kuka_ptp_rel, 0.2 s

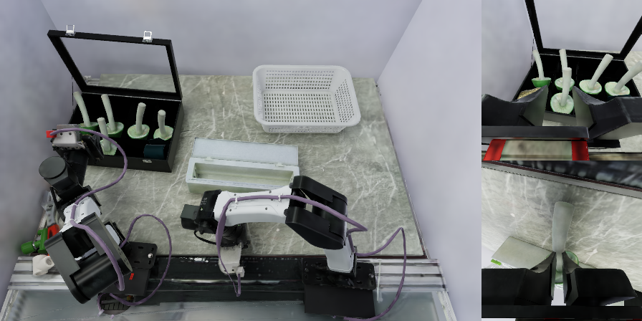R joints 80 113 74 -68 11 -106, 115 -26 46, 15 -31 -94, -12 94 -32, 9. L joints 41 54 8 46 33 0, 283 429 177, 99 15 0, 15 -99 -1, 44. Camera -191 -28 939, 50 2 -87, 8 -100 2

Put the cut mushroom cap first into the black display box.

R: PTP_REL {A1 -0.01, A2 0.21, A3 -0.24, A4 0.45, A5 0.00, A6 -0.02}
R: GRIP(2.2)
L: PTP_REL {A1 0.56, A2 -2.46, A3 0.62, A4 -3.28, A5 0.60, A6 -0.03}
L: GRIP(44.5)
